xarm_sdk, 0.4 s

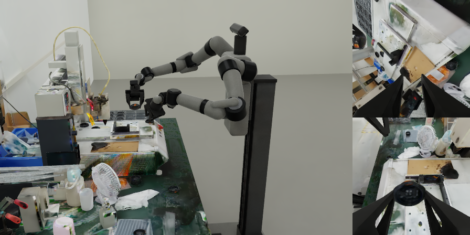R 515 -117 304, 2 82 -58, 100 -4 -1, 51. L 446 79 307, 34 -49 -80, -39 70 -60, 32. Camera 496 1797 933, -10 -93 -34, -99 11 0
right.set_servo_cartesian([514.7, -117.0, 303.8, -178.7, -54.9, 86.8])
right.set_gripper_position(484)
left.set_servo_cartesian([446.5, 78.7, 307.2, -143.2, 2.7, -148.6])
left.set_gripper_position(300)

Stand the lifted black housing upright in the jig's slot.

right.set_servo_cartesian([514.8, -117.1, 303.8, -178.6, -54.8, 86.8])
right.set_gripper_position(387)
left.set_servo_cartesian([481.9, -28.6, 353.0, -142.0, 14.9, -162.8])
left.set_gripper_position(311)
